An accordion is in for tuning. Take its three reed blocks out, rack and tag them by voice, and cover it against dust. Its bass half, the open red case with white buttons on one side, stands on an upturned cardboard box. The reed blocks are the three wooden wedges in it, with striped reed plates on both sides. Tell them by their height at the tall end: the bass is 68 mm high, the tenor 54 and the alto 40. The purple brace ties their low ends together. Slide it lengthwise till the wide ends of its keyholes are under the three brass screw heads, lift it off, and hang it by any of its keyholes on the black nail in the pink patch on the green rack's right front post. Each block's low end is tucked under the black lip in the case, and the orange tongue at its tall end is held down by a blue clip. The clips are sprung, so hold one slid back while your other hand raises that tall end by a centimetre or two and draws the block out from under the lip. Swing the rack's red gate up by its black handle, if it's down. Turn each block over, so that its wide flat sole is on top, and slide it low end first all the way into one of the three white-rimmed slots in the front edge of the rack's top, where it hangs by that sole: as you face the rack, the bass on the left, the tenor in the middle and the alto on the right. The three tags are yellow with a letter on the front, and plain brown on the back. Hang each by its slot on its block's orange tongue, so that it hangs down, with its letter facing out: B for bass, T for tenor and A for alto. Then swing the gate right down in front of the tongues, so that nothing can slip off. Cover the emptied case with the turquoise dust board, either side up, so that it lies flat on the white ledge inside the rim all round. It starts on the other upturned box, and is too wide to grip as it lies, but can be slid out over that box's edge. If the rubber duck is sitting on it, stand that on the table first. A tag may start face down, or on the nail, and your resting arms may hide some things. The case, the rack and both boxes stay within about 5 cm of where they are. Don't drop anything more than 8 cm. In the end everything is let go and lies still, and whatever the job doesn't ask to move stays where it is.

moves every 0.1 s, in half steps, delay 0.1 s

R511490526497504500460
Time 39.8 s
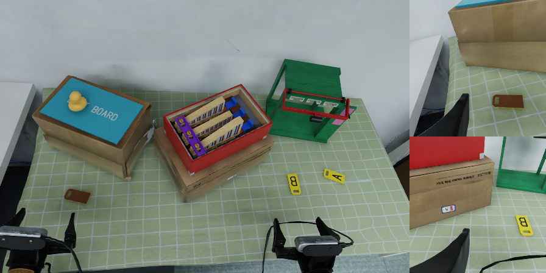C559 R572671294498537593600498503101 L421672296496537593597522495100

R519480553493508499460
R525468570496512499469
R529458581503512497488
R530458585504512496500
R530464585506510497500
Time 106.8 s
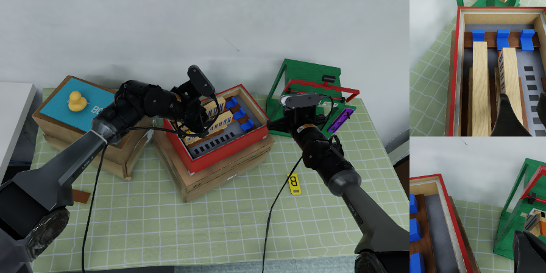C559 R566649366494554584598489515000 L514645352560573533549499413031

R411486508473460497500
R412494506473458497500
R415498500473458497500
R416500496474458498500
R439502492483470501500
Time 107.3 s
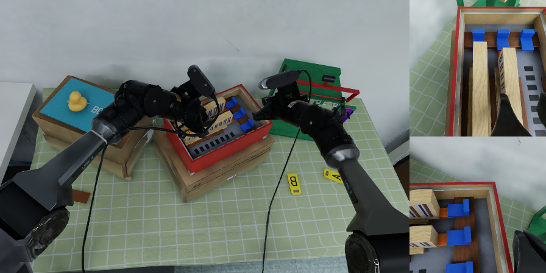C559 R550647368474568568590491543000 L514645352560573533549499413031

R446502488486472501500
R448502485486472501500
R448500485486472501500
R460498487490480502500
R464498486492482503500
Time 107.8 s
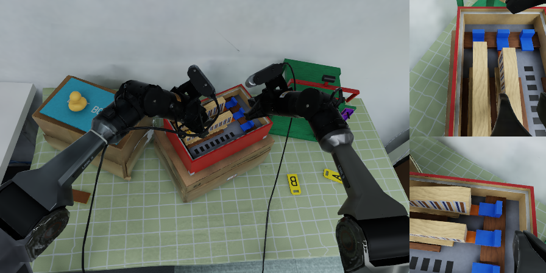C559 R543648366465575556582495558000 L514645352560573533549499413031

R467498486494484503500
R467498486494482503500
R468498484494484503500
R468498484494484503500
R468496484494484503500
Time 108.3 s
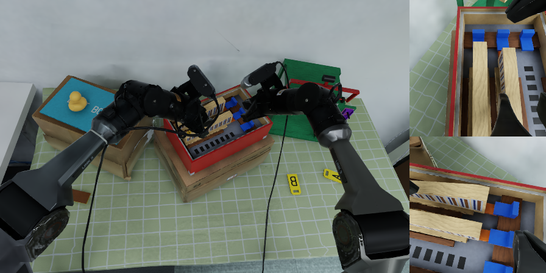C559 R540648364460577550576498565000 L514645352560573533549499413031

R470496488494486503500
R476496491494490503500
R480496492497492503500
R484496494499494504500
R486496495
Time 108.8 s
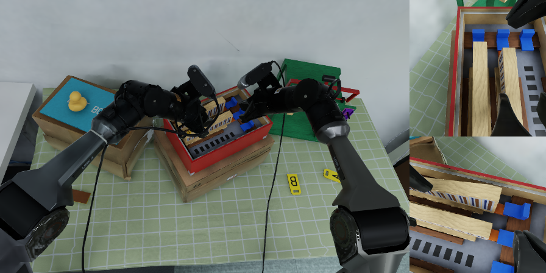C559 R538648363458578546573500568000 L514645352560573533549499413031

R486496495
R486498495
R489498498
R491498497
R494500497
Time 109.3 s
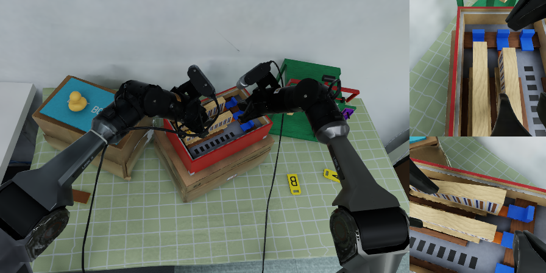C559 R536647363456578545572501569000 L514645352560573533549499413031

hold
hold
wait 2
R501522501 L507522498497500506500
R500544500 L515544498493502510500
R501540501 L513540498495502509500
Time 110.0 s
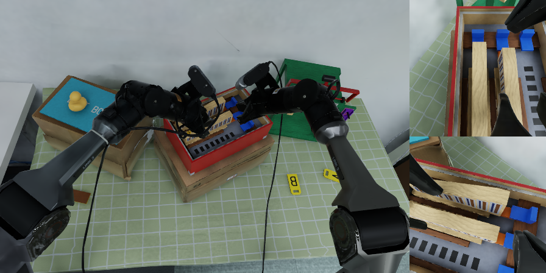C559 R535650363455577545571501570000 L515647352560574532548499412031

R504542504 L507542498496500510500
R507540507 L501540499497500509500
R509534505 L499532499497500506500
R513524507 L497538500
R517512511 L494540500
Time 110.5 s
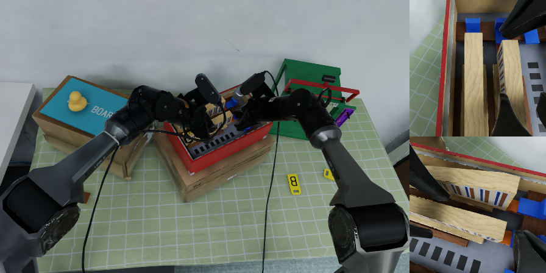C559 R535656363455578544571501571000 L517654352557576530548499412031

R520508511 L496536499
R525506512 L497526500
R525502512 L497516500
R523500513 L497510497
R523500513 L497510497
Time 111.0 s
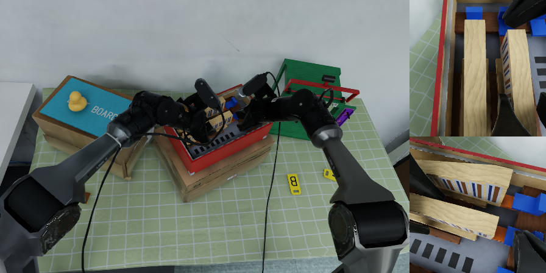C559 R537657364454578544571502571000 L517657352557577530548499412031

R529500516 L497510497
R530500517503506497500 L497506497
R529500516503506497500 L497504500500500503477
R525500515503506497500 L500500500501500501477
R523500513503506497500 L500500500500500500489
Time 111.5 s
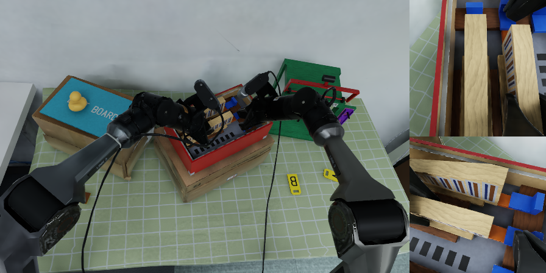C559 R538657364454578543570503571000 L516658352556577530548499412018

R523500513504506498500 L501500496499500501491
R523500513504506498500 L501500496499500501491
R523500513503506497500 L501500496500500500491
R519500512503506497500 L501500496
R513500509
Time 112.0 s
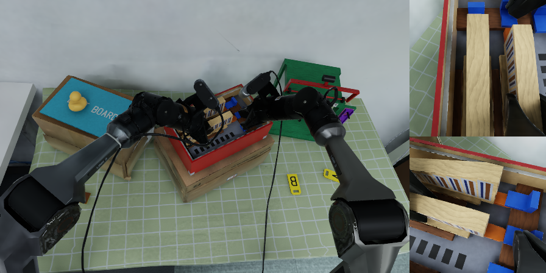C559 R539657365454578543571502571000 L516658352556577530548499412018

R509500508
R507498507
R504500504
R504498504
R504498504
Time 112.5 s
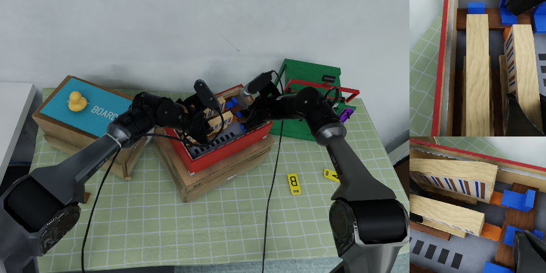C559 R540657365455578544571502570000 L516658352556577531548500412018

R504500504
R503498503
R503498503 L497496500503500494490
R503500503 L494490500505500488490
R503500503 L494486500508500483490
R503498503 L494484500509500481490
R503500503 L494488503505500486490
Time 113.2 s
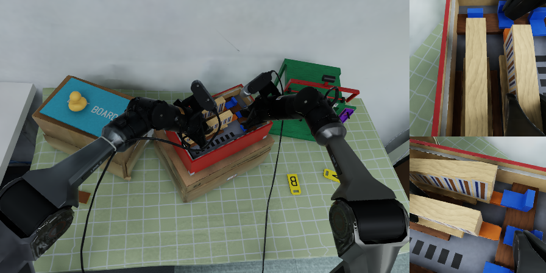C559 R540657365455578544571502570000 L516656351562571534547501412018

R503500503 L496492504501498493490
R493492496 L496496504
R481484491501498501500 L496498504
R494458483500502503500 L506496508
R505432474500502506500 L516494509498498496490
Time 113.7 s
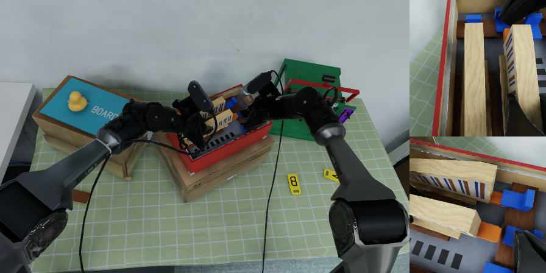C559 R540657365456578545572501569000 L515656351563569534547501412018

R506424470499502507500 L520492511
R492428449491508519500 L520468511501500496490
R469438422481512529500 L517446508503500494490
R451448406474512536500 L511426502505500494490
R439456398470512541500 L503414503511498497490
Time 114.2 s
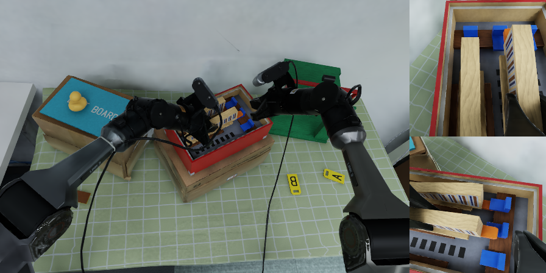C559 R543641360455573551580508560000 L519651351565568533547498411018

R445474419476506532500 L496432507513498498490
R443478417474506534540 L493440496526498502490
R438476408472506536540 L491448483537498504490
R432474396468508541538 L488452475547500505490
R429472391465508544518 L484454477553500505490
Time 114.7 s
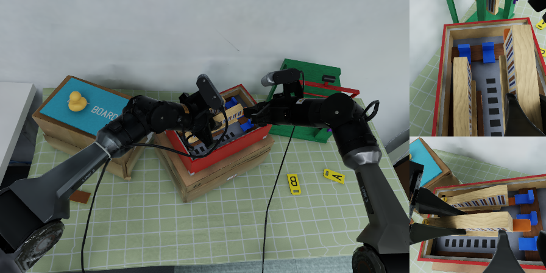C559 R538635348447569550583532545044 L520644346563566541544512411018

R428476390465508544506 L478454482555502502490
R428478390465506544500 L475454485555502502490
R429482388465504544500 L475454485555506499490
R432482391463504542500 L474454484557508498490
R435484391463504542500 L472454483557512498490
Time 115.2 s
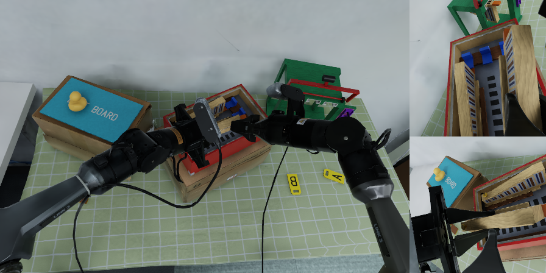C559 R531630334437562546577557528050 L516641339563555555539540417018

R438484391463504542500 L475452480555514496490
R439484392463504542500 L472452477554516495490
R444484393463504542500 L472454474555518494490
R448484394463504542500 L470456467555522494490
R452484396463504542500 L472456463551524492490
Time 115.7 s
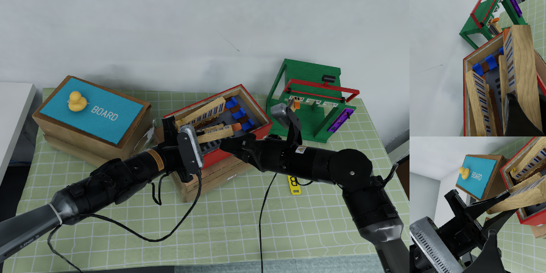C559 R523626318427553543561579507050 L510638331570536562530565430018

R455484398463502542500 L467458456549526491490
R458484398463502542500 L466458452546528488490
R464482398463500542500 L462460443545530490490
R468482399463500542500 L462462438543532488490
R474480405468498541500 L461462434541532489490
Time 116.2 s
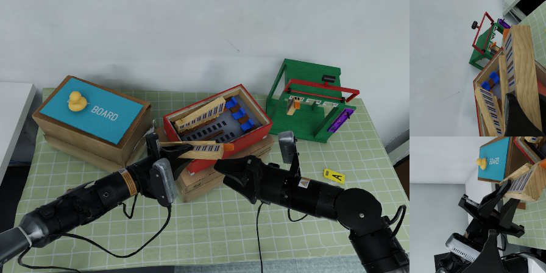C559 R518622302418539542534592483050 L502634319583515553518584449018

R477482413470498538500 L464464436535528489490
R480486424474496531500 L468466446529524492490
R482492443481492521500 L473470456524518492490
R483498457486488512500 L476474464520516494490
R484502464492486506500 L479478472515512495490
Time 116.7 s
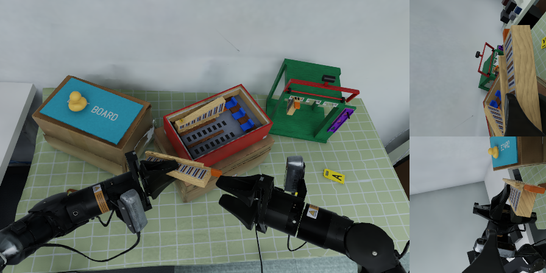C559 R517618293414528543517594472050 L496630308591503541514591462018

R485506467493486505500 L482478478513510495490
R485506467493486505500 L485480484511508497490
R483506465493486505500 L487482485510506495490
R488504469494488503500 L487484485510506495490
R491504478497490503500 L485484486508506497490
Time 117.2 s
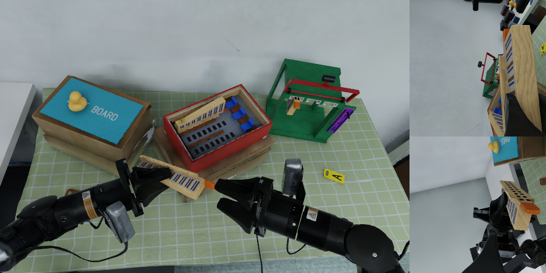C559 R516619291412528539516594470050 L494629304593500536513593466018

R495502487 L487482488508506497490
R498500496 L491484492506504497490
L494488497506502497490
L496488502
L496488504
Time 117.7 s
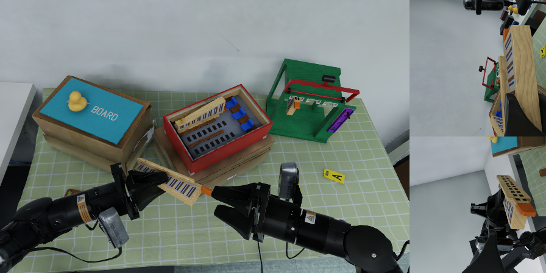C559 R515619289411527535516594470050 L492628301594499533513594468018

L496488504
L496488504
L497490503
L499492501
L499494501
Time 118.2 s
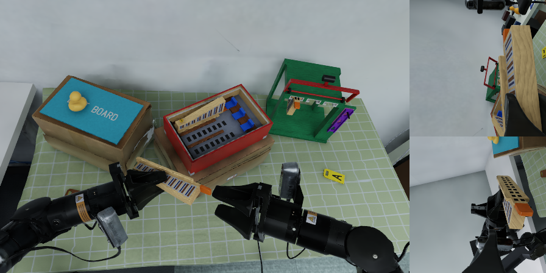C559 R515619289411527536516594470050 L492628301594497533514594469018

L501494501
L501494501
L501496501
hold
hold
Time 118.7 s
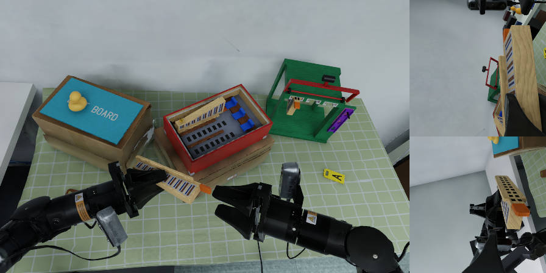C559 R515619289411527536516594470050 L492627302594497533514594470018

hold
R479510508497490503500
R464518513495482506500
R460520514493482507500
R461520510495484506500
R465518506496486504500
R469516504496488504500
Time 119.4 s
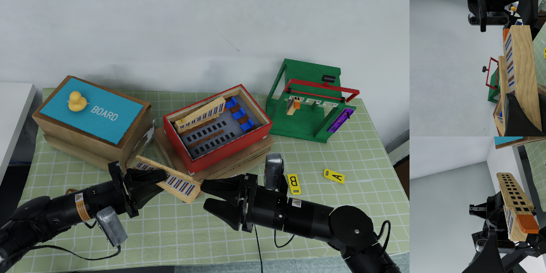C559 R509621292407524527515594469050 L492627302594497533514594470018

R475514504496492502500
R479514502496494502500
R480512501
R480510504
R479510505
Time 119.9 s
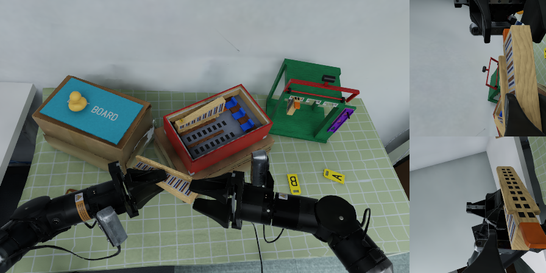C559 R504623293405523522515593468050 L492627302594497533514594470018

R480510506
R486508506
R493504505
R496504502
R496502502
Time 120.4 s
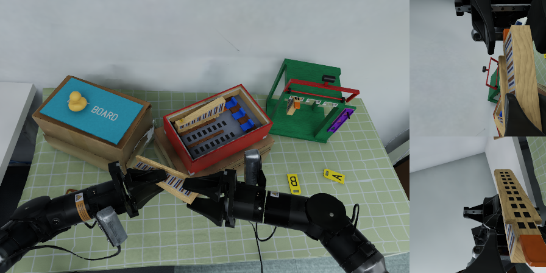C559 R502624294405523523515593467050 L492627302594497533514594470018

R496502502500500500460
R496502502500500500460
R499502501501500499472
R500504500500500497490
R500502500499500499491
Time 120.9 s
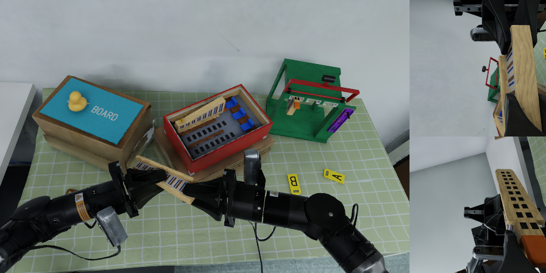C559 R502624294405523523515593468018 L492627302594497533514594470018

R499502499499500499491
hold
hold
hold
hold
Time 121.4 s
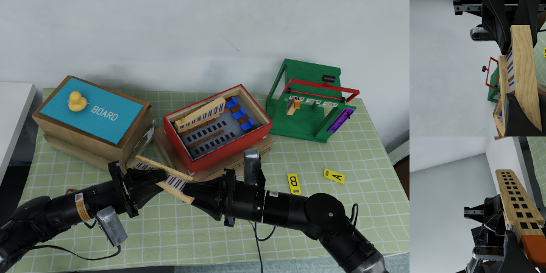C559 R502624294406523523515593468018 L492627302594497534514594470018

L499500499500502500529
L500500500500502500529
L500500500500500500520
hold
R501496501 L500504497
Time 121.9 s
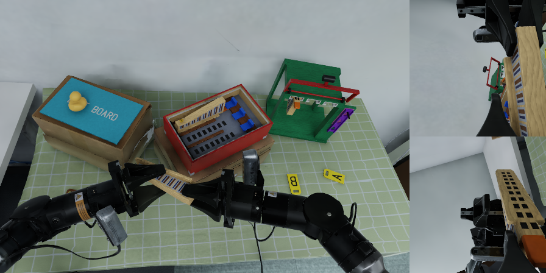C559 R501625294406525522516593466018 L492626302594496533514594470045

hold
hold
R518502525503504500490
R533508550503506500490
R533508550
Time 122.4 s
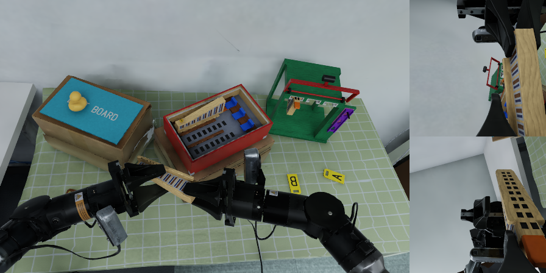C559 R503625296406525524516593467018 L492626302594496533514594470045

R540502551510512493490
R547496555518520487490
R537492542517516488490
R541492541518520487490 L515506525490492502500
R545490542521522484490 L532512551480484504500
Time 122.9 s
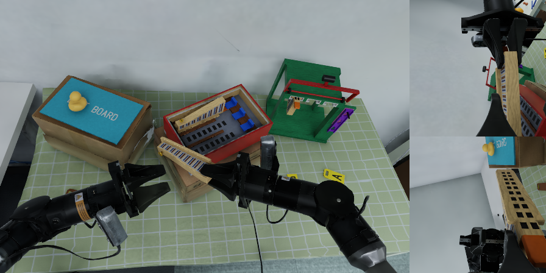C559 R512628307411530535520594471018 L492627302594497534514594469045

R541488538518520487490 L532510557480482504500
R550488543519524485490 L532510571477476504500
R556490546519528482490 L537512578475472507500
R547488538516524485490 L529506563480476504500
R554490542518526484490 L528506567477474504500
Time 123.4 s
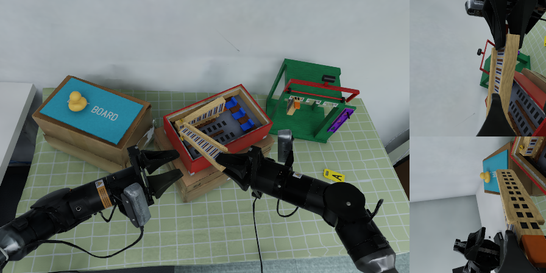C559 R520628314421535551528594478018 L499630314588507548516589458045

R564490546520530481490 L531506572473472505500
R578492551522534477490 L534506578469468507485
R585492552522536474490 L531510578465468506485
R590494550522536474490 L528510573463470504492
R591494549520536475490 L525510567463470504500
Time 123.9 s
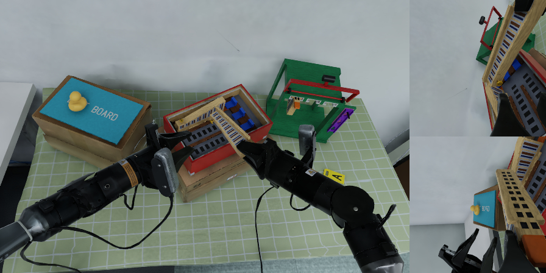C559 R532629322437539567537591483018 L504631328577520561521581446031

R565492533515526481490 L519508545473480502500
R566496529513524480490 L518508539472482501500
R576500530513528477490 L520508540470482500500
R565498524512524481490 L518504530474486498500
R570502524512526481490 L515508533470484497500
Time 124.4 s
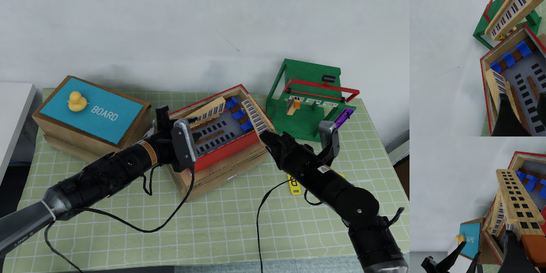C559 R546629329456540580548586483018 L507633338566535567529570435031

R579504524512528478490 L516508539465484497500
R566502520511524483490 L512506531472488498500
R573502518510524477490 L514510529472490498500
R581504518512526473490 L513512533467488497500
R568502514509522478490 L510508528474490498500
